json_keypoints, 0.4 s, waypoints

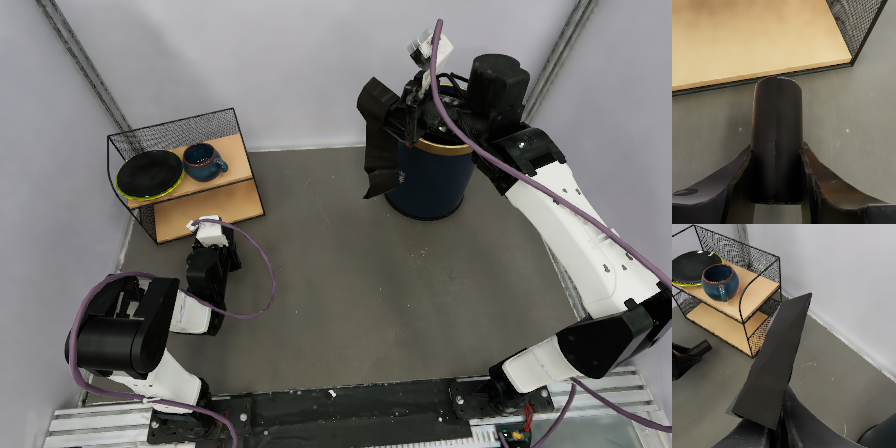R 396 -68 431, 62 77 -12, 78 -63 -3, 3. L 380 278 66, 97 2 -25, 3 -100 5, 27. Camera -98 39 858, 55 -4 -84, -7 -100 0
{"right": {"points": [321.1, -161.0, 445.6, 386.8, -60.9, 431.6, 404.6, -75.3, 430.9]}, "left": {"points": [263.9, 275.1, 96.2, 380.8, 254.2, 67.1, 379.2, 301.3, 64.9]}}

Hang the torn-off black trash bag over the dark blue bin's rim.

{"right": {"points": [328.1, -159.1, 446.9, 395.9, -60.4, 434.4, 411.3, -73.0, 434.0]}, "left": {"points": [285.7, 269.1, 85.5, 404.9, 279.8, 72.4, 401.4, 299.5, 72.3]}}
